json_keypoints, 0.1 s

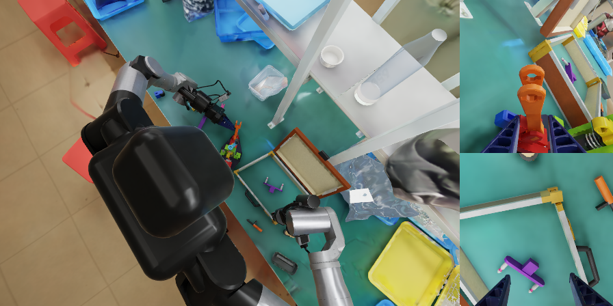R 271 -254 155, 0 0 -100, -96 29 0, 54. L 334 169 68, 35 -90 -24, -52 -40 75, 28. Camera 118 -109 1044, 13 19 -97, 81 -58 0
{"right": {"points": [271.1, -254.4, 274.9, 306.3, -265.2, 154.9, 235.4, -243.4, 155.0]}, "left": {"points": [291.5, 277.4, 96.9, 321.5, 159.3, 86.2, 346.5, 178.6, 50.2]}}

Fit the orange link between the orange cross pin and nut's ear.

{"right": {"points": [271.0, -254.3, 275.0, 306.3, -265.2, 154.9, 235.5, -243.4, 155.0]}, "left": {"points": [293.4, 273.6, 96.1, 323.5, 155.4, 85.5, 348.6, 174.8, 49.5]}}
